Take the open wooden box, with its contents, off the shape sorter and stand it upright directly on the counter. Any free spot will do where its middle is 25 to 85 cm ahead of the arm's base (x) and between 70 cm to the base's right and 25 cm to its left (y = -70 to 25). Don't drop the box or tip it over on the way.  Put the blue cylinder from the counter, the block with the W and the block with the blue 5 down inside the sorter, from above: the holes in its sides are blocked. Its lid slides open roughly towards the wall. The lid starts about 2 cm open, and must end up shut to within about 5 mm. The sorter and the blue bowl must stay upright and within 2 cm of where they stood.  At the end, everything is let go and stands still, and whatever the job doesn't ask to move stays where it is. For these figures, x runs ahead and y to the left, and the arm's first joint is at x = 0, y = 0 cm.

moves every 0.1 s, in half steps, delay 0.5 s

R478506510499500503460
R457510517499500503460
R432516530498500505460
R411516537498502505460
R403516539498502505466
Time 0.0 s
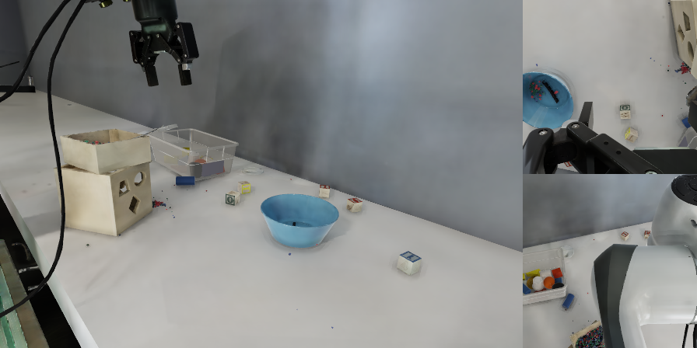C518 R452513410513599504416509553088e338453350

R399516537501504506476
R398518535501504506486
R398520535501504506500
R422514524500504504500
R423514526500504504500
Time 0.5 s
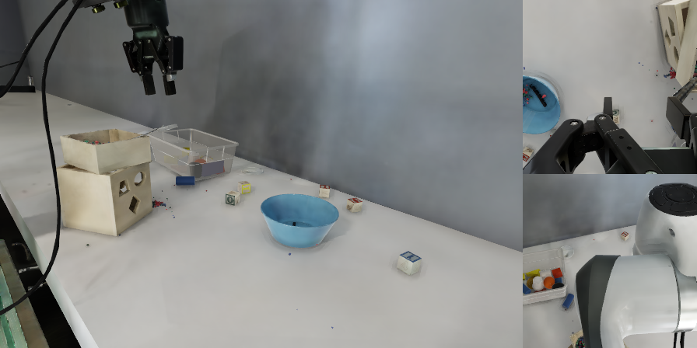C518 R445516414511599502415508551049e335453349

R419514527499504507500
R409518533499504507500
R427514525500504504500
R424514525500504504500
R420516525499504507500
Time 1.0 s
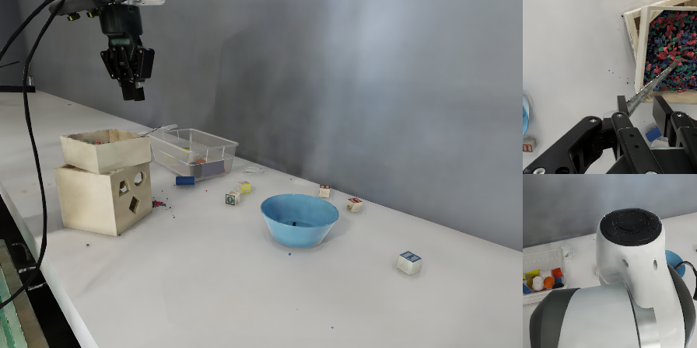C518 R430519420508600501414506551030e330456345

R411518530499504507500
R429514524498504505500
R436520520
R443524516500504504500
R446528514500504504500
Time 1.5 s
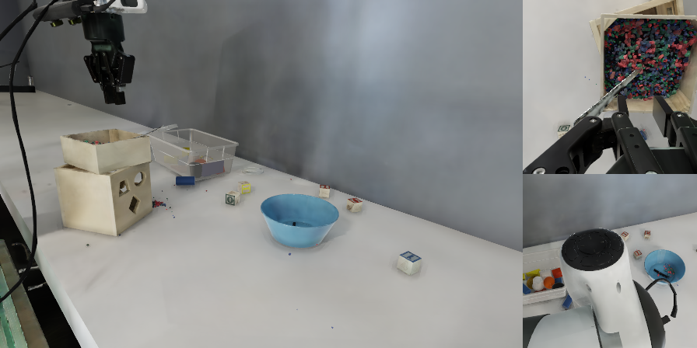C518 R417522426505600500414504551030e327458342

R451526514
R460522514
R470514512
R481514511
R487516510503504501500
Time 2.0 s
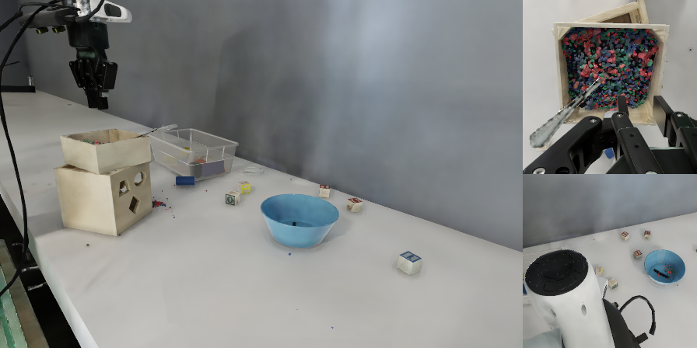C518 R404526431502600499414502551030e325460340

R489518509
R488520511
R488520511
R489518513
R491512512
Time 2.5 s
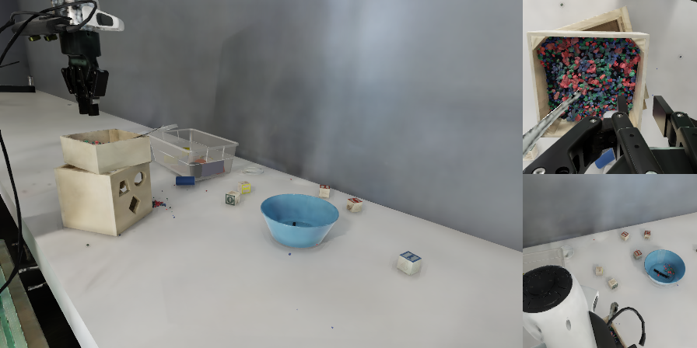C518 R399530432500600498414501551030e325461339

R493506511
R494502510
R494502510
R495502507
R498500504
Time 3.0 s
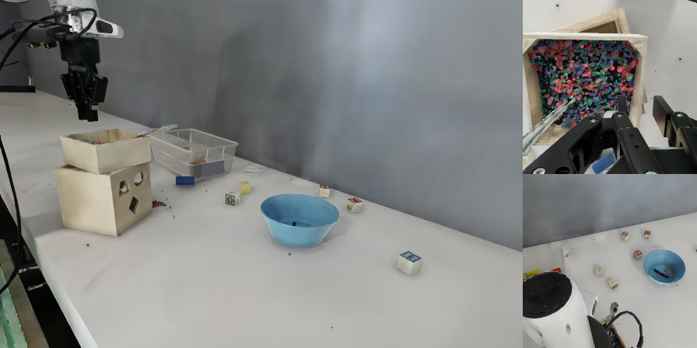C518 R397533432499600498414501551030e325461339

R498500501
hold
hold
hold
hold
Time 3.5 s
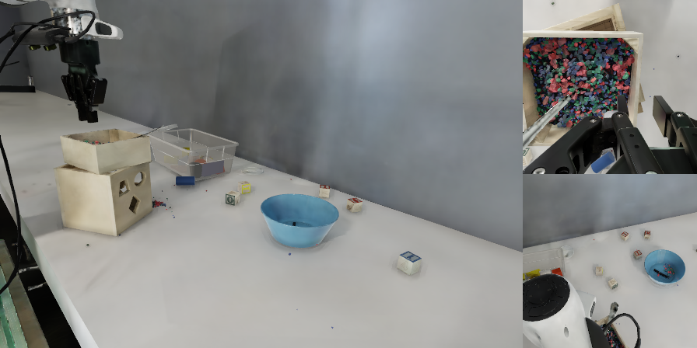C518 R397534433500600499415500552030e325461339

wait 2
R500516500
R500532500500502500500
R498542501
R498546501
R498544501
R500542500
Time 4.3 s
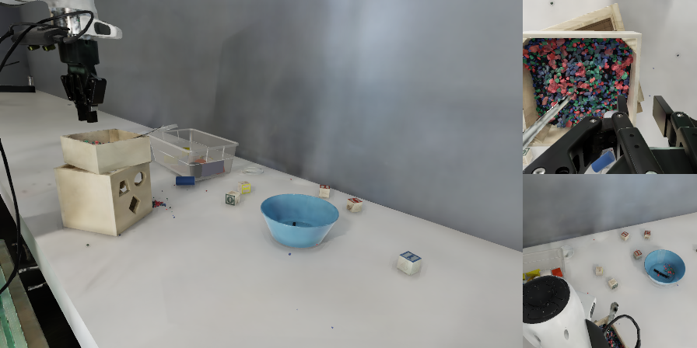C518 R397534434500600499415500553030e324462338

R500538500
R501536502
R499526503
R499516503
R500506504498500501470
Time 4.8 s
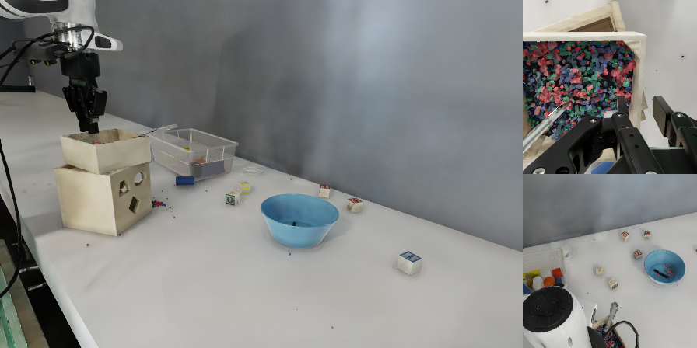C518 R396541434500600499415500553030e324462338

R500502504498500501470
R500502504498500501472
R500502504498500501483
R502500503499500503493
R502500503498500501495
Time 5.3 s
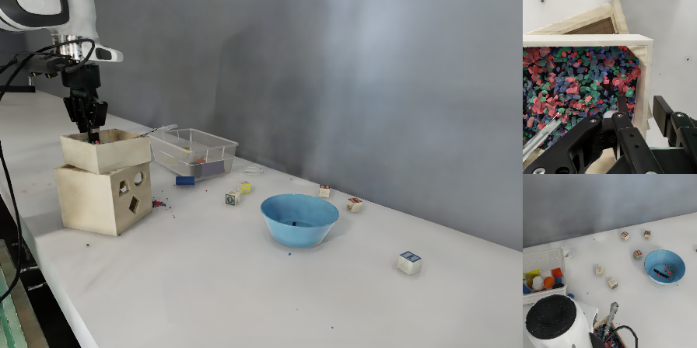C518 R396546433500600500415500553029e324461339

R502500503498500501495
R502500503498500501495
hold
hold
hold
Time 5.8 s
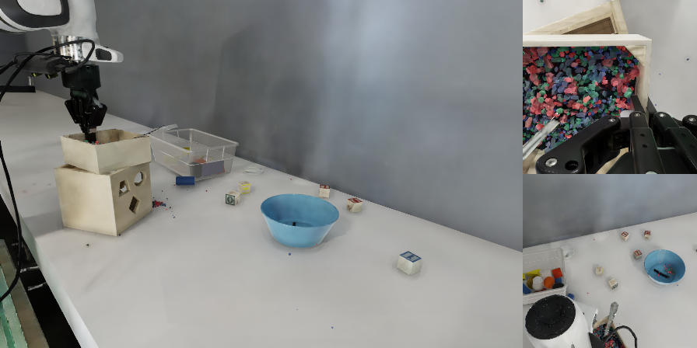C518 R396546433500600499415500553005e324461339

hold
R501476497
R501454497
R515432487
R530412476
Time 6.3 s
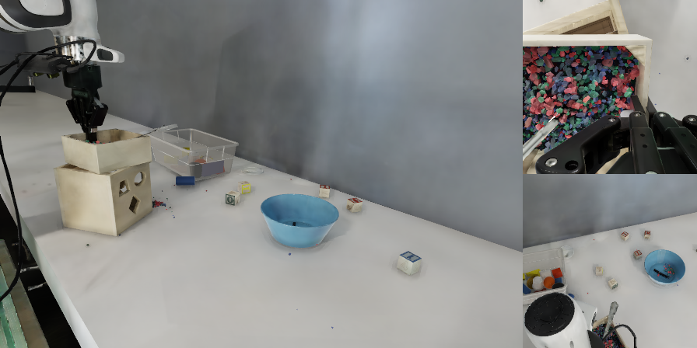C518 R396546434500600499416500554005e325461340

R557422459
R579440441
R593460429
R572470441
R571476443
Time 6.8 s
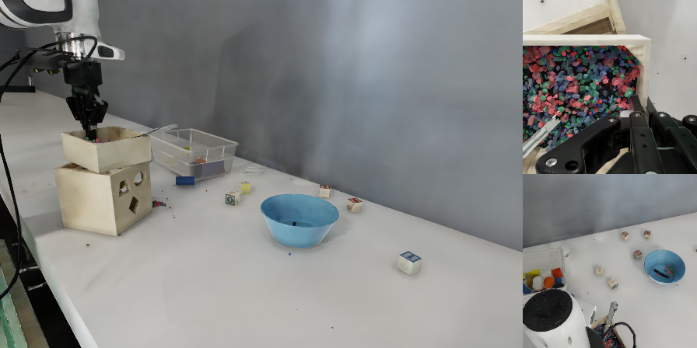C518 R396544434499600499416500554006e325460340

R575476441498494497495
R587476435500494496495
R575474446500494496495
R580476446500494496495
R583476444501494493495
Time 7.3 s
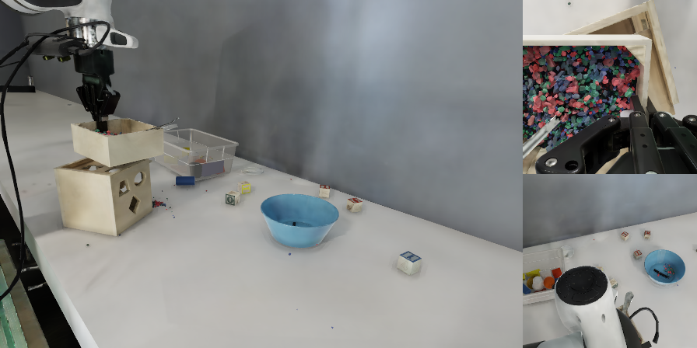C518 R407538427498600500417498556006e326460341

R594476438501494493495
R578476447501494493495
R581480445499494494495
R585482443499494494495
R593484436499494494495
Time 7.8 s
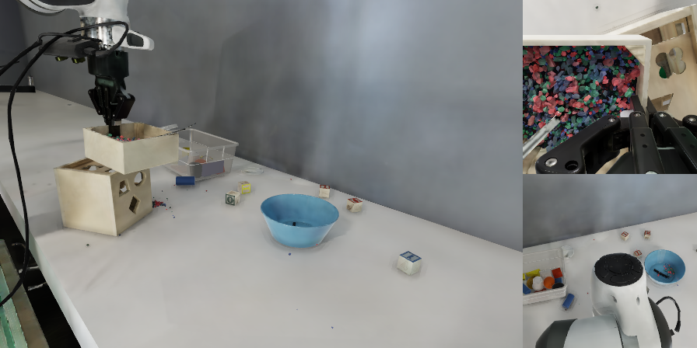C518 R418539419496600499417498555006e329457344

R577482445499494494495
R573500447499494494495
R571516451499494494495
R564522455501494493495
R553540459499494494495
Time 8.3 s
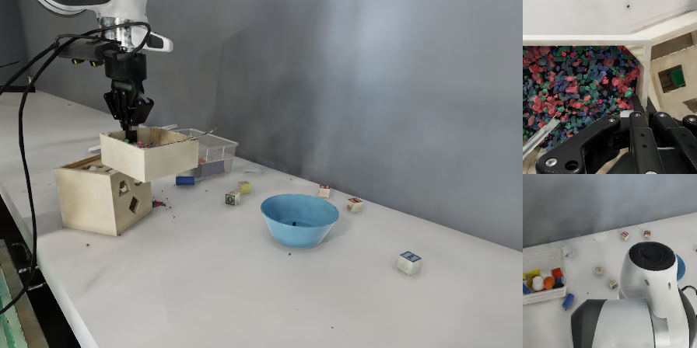C518 R430540411497600499417498555006e333455347

R542554465499494494495
R527548471499492494495
R518558476501492493495
R513562479501492493495
R510552481501494493495
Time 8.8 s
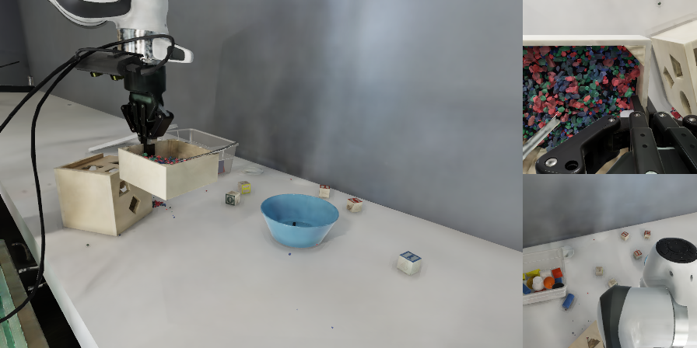C518 R441545405497600499417497556006e339452351

R507548480501494493495
R508540482501494493495
R511534482502494492495
R511528482502492492495
R511518482502492492495
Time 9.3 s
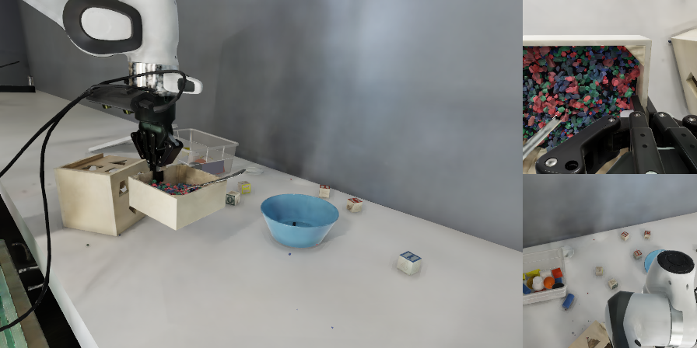C518 R445559403496600499417498556006e346450356

R509510483501492493495
R510504485501492493495
R510502485502492492495
R511502487502494492495
R510502485503494494495
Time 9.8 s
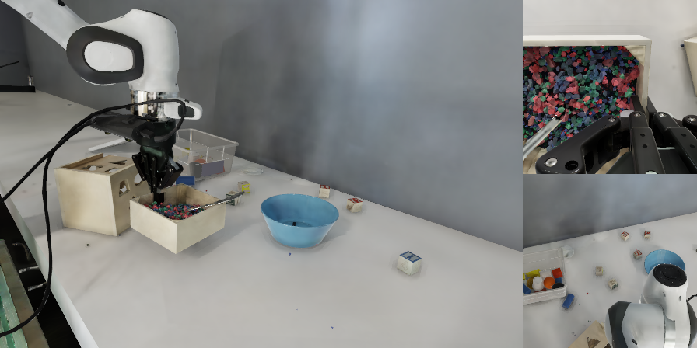C518 R444570403496600499417498556006e351449359

R508500486503492494495
R509494488503492494495
R507488489503492494495
R508484491503494494495
R508482491503494494495
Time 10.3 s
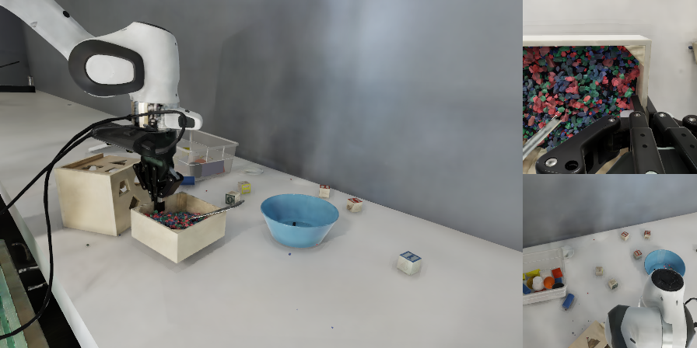C518 R444574402497600498417498556006e353448361

R508482491503494494495
R508480491503494494495
R507482492503494494495
R503482494502496495495
R500488496
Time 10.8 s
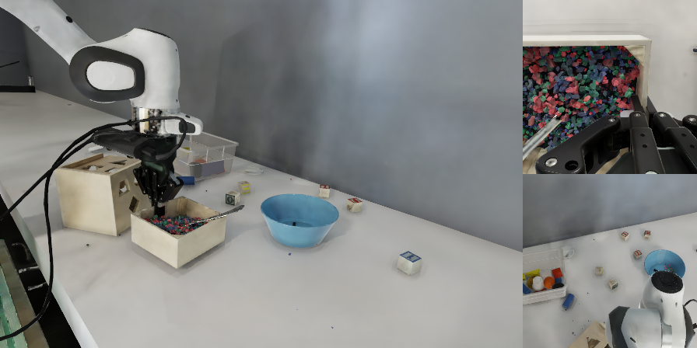C518 R444576402496600498417498556006e354448362

R496494498
R494500497
R496502498
hold
hold
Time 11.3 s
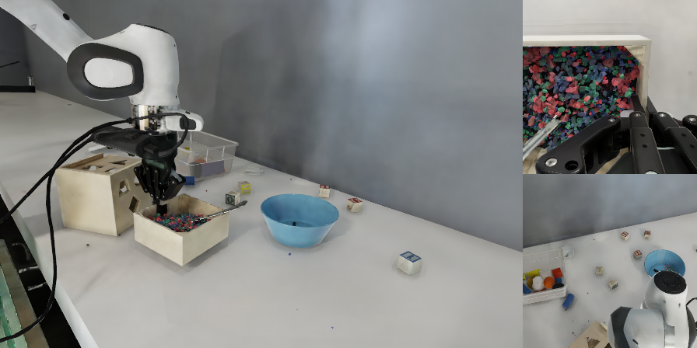C518 R446575401499600499416500554006e353448360

hold
hold
R503514501
R503524501
R503528501
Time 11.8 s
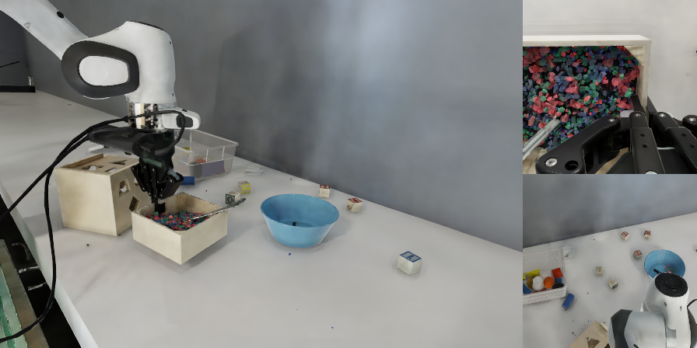C518 R445574401500600499416500554006e352448359

R503530501
R503530501
R504528500
R505522502
R505522502
R505522502
R504522500
R504518500
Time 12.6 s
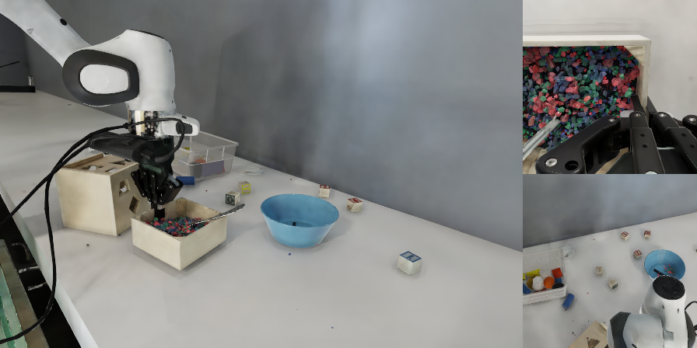C518 R445577401499600499415500553006e353448361

R503514501
R502512499501500502523
R502512499501500502523
R502512499501500502522
R499514498501502502512
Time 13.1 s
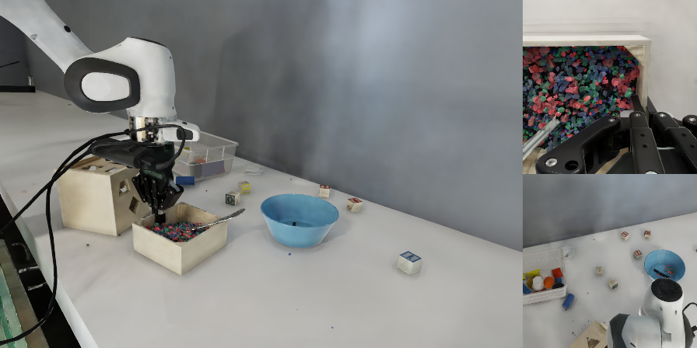C518 R445580401500600498415501553005e356448362

R497514499
R497512502
R495510503
R496506505
R496504505
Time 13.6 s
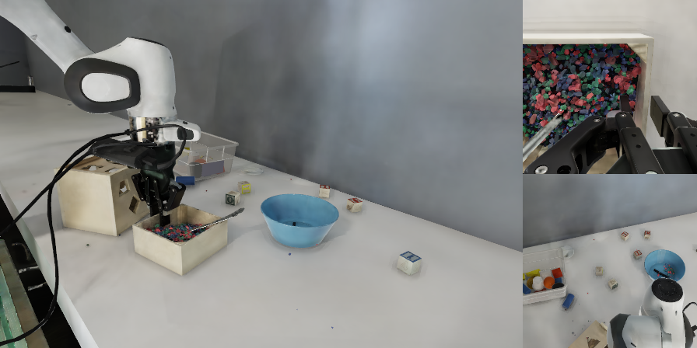C518 R446580401501600499415501553027e356448362

R496504505
R496504505
R496504505
R496504505
R495504503
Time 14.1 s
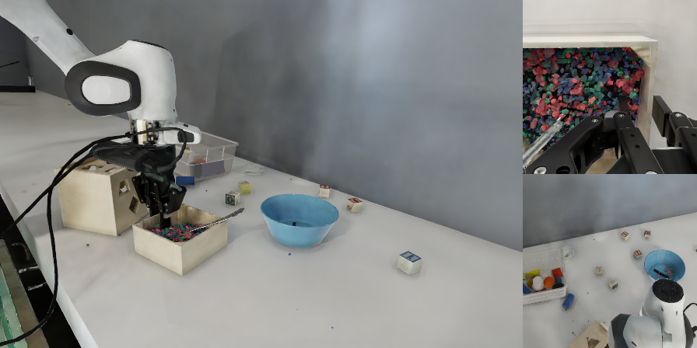C518 R446581400500600498416501553028e357448363

R497504502
R497504502
R497504502
R496504500
R496504500
R496504500
R496504500
R496504500
R496504500
R496504500
hold
R508492498
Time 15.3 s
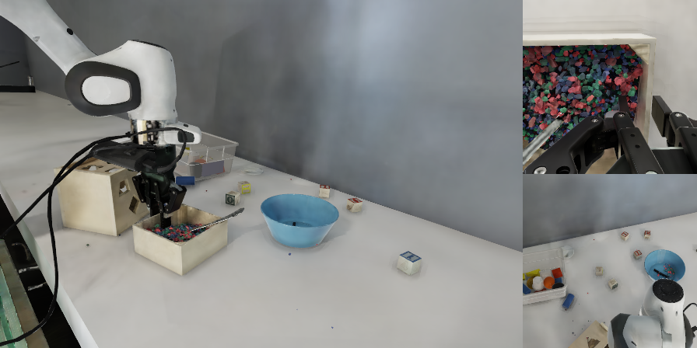C518 R446581401500600499416501554028e357448363

R508490498
R508490498
R508466498
R506440499
R507398501
R503364501
R502338508
R498328513499502498500
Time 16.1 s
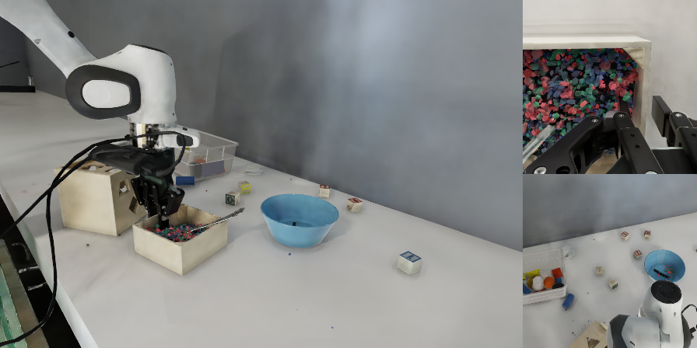C518 R445583401499600499416500554028e357448363

R483342539502512495500
R470360565504522491500
R458404584506528490500
R454442588506530490500
R452468585506532490500
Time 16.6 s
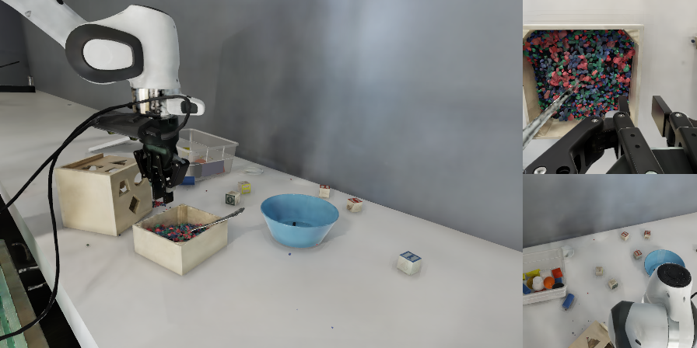C518 R448564403500600500415500553028e349449357

R461486561503526494500
R461496561504528491500
R462502567507530489500
R457502577509532488500
R461504561506526490500
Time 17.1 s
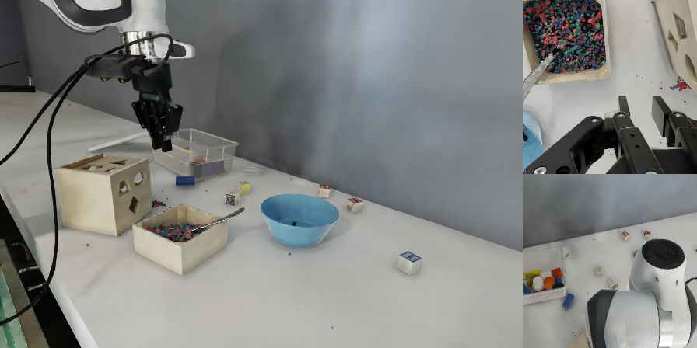C518 R444543416508600506421503561028e339452352

R461504561507526489518
R461506566507528489518
R458508576508532486516
R463508560507526489506
R462512563507526489500
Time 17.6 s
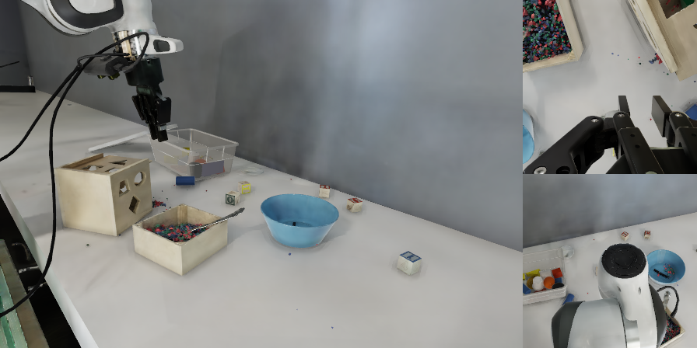C518 R438542431514599509431504572028e336452353

R464516566507528489500
R463518576509530488500
R468518562506526490500
R473524561506526490500
R476526564505530488500
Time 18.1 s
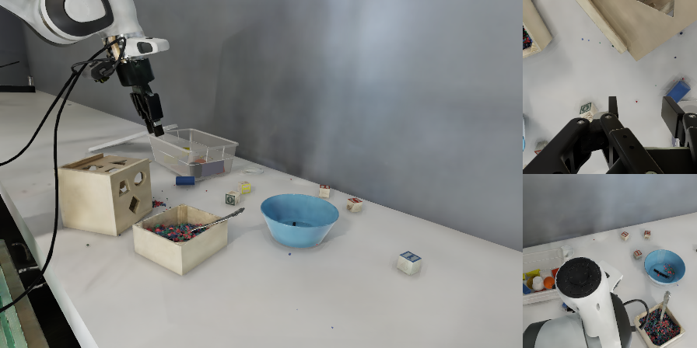C518 R432542445523597512441504581046e334452355

R476528571506532487500
R484524557503526489500
R492532560502524487500
R501538564504526486500
R504546569504526486500
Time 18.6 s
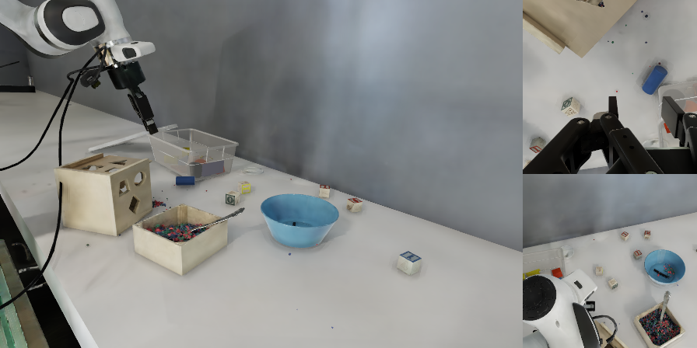C518 R425544458531594514453502588046e333452359

R514562566503522489500
R524574558503520494500
R527564544502516496500
R532564532502510499500
R533556525502508499500
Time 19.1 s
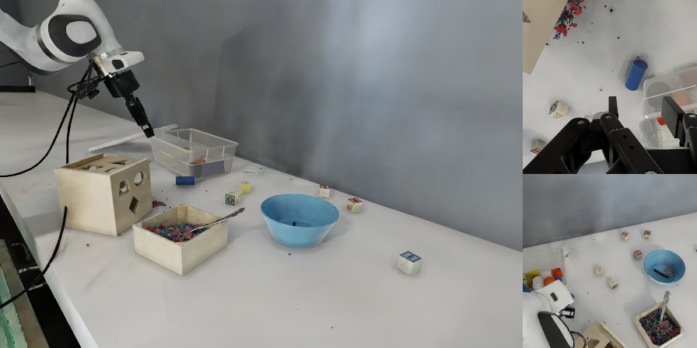C518 R420549470539591514466500594046e334450368

R532550521499506498500
R528546516
R521534516
R518528515
R514522513
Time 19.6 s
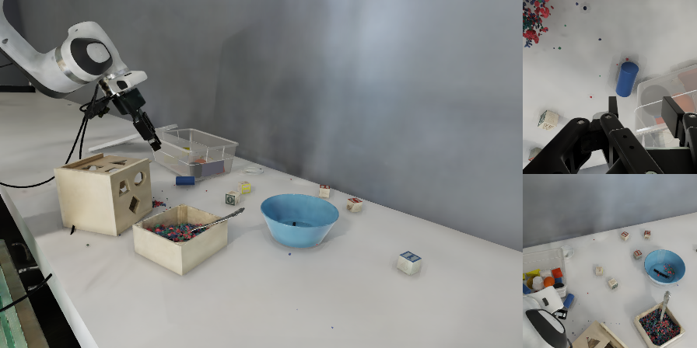C518 R422561478544589513473500596046e342449380

R513520511
R515520510
R515520510
R515520510
R512516509
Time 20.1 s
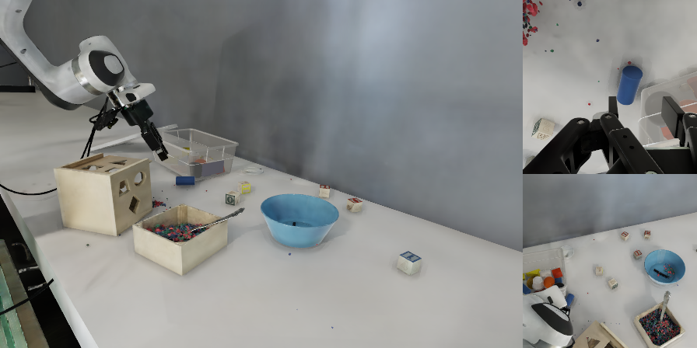C518 R426568480544589512474500597046e350449386

R508510509
R507506508
R504502507
R505500504
R505500504
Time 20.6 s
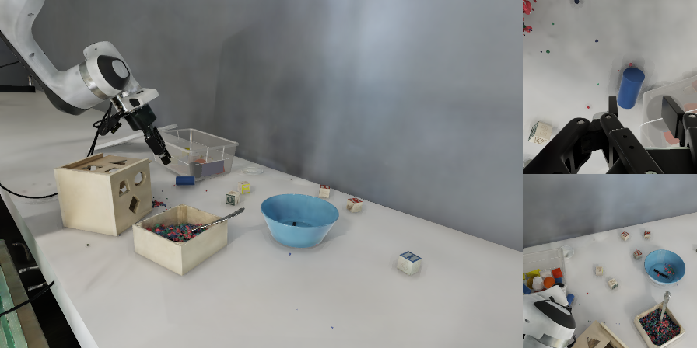C518 R428571480544589511474501597046e355449388

R504500502
hold
hold
hold
hold
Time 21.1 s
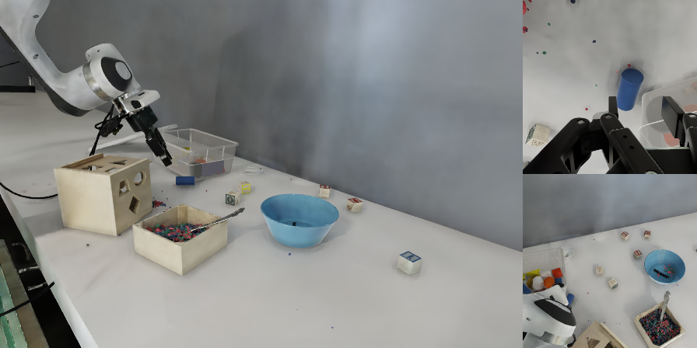C518 R428572481544589512474500597046e357449388

hold
hold
R506514499
R513528502
R518544504
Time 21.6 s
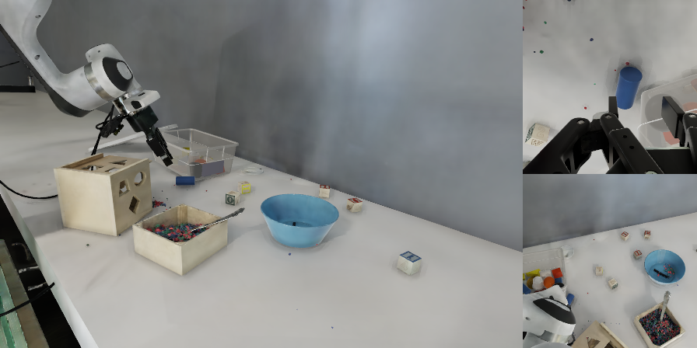C518 R429572481545589512475500597046e358449389

R520554507
R519556510501502506500
R519556512501502506500
R515550514503502505500
R514546513
R513540511
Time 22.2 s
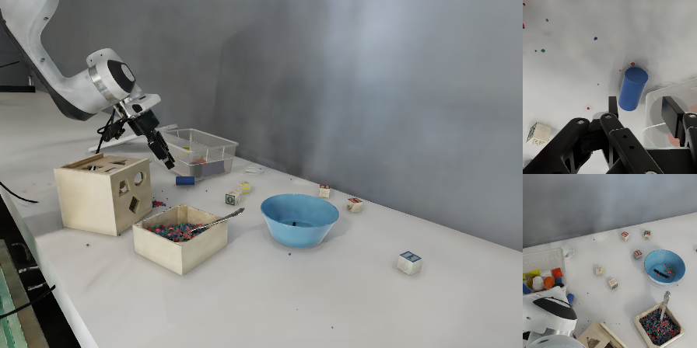C518 R431575481547588511475501597046e362450389

R511538507
R507534508
R504530507
R499522507
R497516506
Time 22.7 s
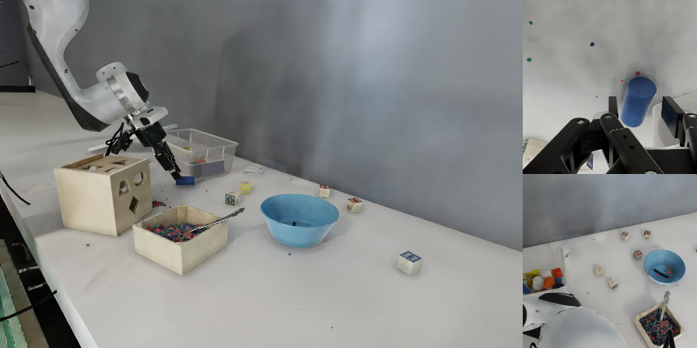C518 R435583482546588511477500597046e376452391

R493510504
R492508502
R491506500498498501460
R491506500498498501460
R491504500498498501460
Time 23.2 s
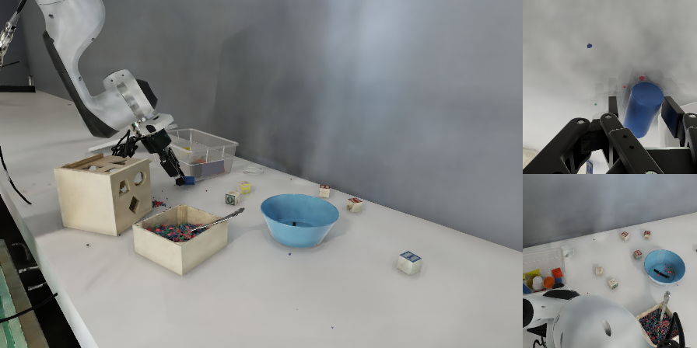C518 R438588483545589511477499597046e383455392

R495504498498500501467
R496504498498500501471
R496504498498500501471
R495504496498500501471
R495504496
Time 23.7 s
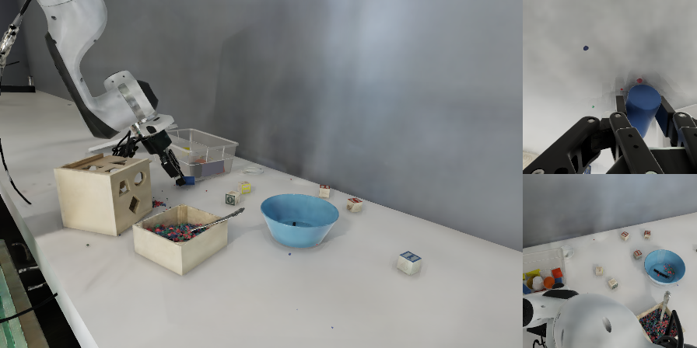C518 R437589483545589511477499597031e384455393

R495504496
R495504496
R495504496
R483488494
R471472489
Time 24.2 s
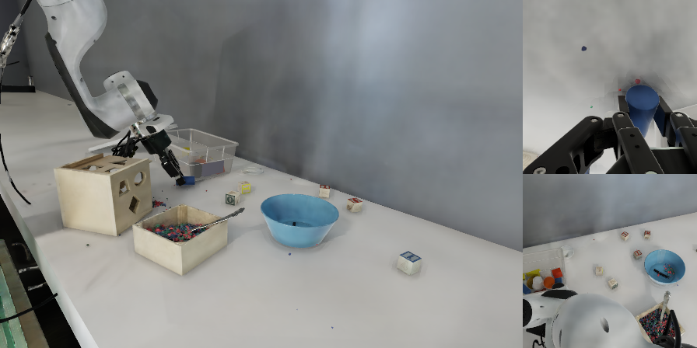C518 R437589483545588511476500597029e383455393

R451458491498494501490
R440446495499488498490
R431446509502474495490
R427452521502464492490
R443464516502468492490
R441474522501466493490
R442480528502464495490
R450484529502466496490
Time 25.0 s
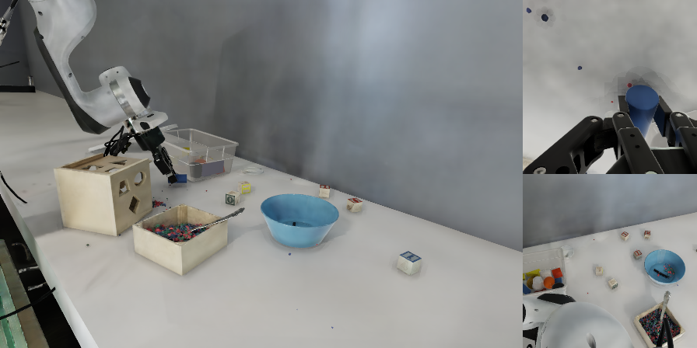C518 R431587484541590510477500597029e379454393

R456492527502472496490
R465498524502476496490
R472502523504478495490
R478508522503484498490
R482512522504490500490
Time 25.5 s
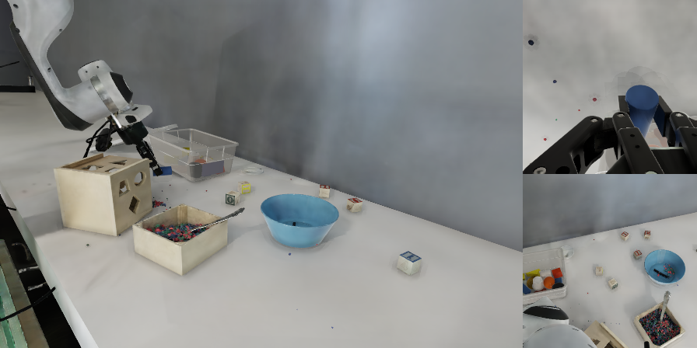C518 R416583489540590519457500590029e369451392

R487512521504494500490
R492510523506496499490
R499502523506496499490
R506502522505498497490
R509504520
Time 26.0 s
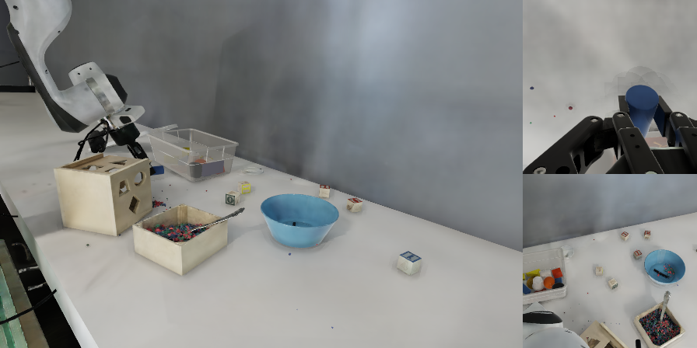C518 R410585491538590523446502584029e370451393

R511506519
R510502517
R508502514
R507502512
R506502510
